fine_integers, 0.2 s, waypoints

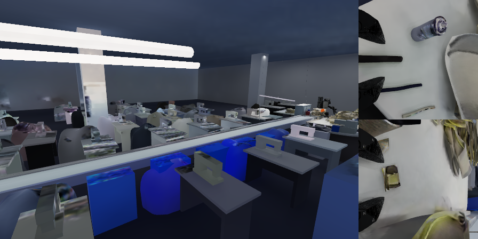R 523 -494 26, 47 -75 -47, -85 -53 0, 65. L 174 454 56, 59 -21 -78, -34 -94 0, 62. Camera 5517 -7418 1355, -95 23 -21, 23 97 0
52286,-49370,2573,20479,-11275,12200,6497,17387,45385,5641,28178,-4935,9847,6221

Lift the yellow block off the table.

52651,-49527,2476,20468,-11301,12226,6599,17317,45406,6032,28188,-4919,9862,6321
